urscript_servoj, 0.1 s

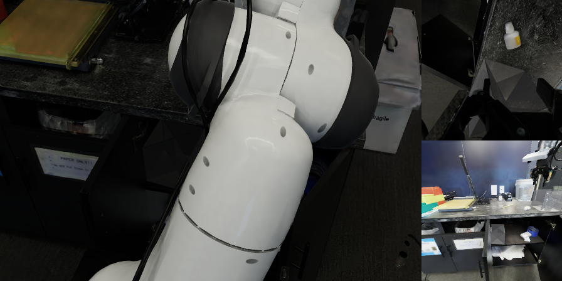R joints -30 30 41 -91 -37 123 94, 728 11 583, 22 -15 -96, 93 34 16, 69. Camera -192 -103 1228, 68 18 -71, 26 -97 0
servoj([-0.5259, 0.5190, 0.7225, -1.5951, -0.6384, 2.1424, 1.6447])
rq_move(57)

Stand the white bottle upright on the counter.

servoj([-0.4144, 0.5415, 0.6445, -1.6457, -0.8536, 2.2312, 1.7296])
rq_move(58)
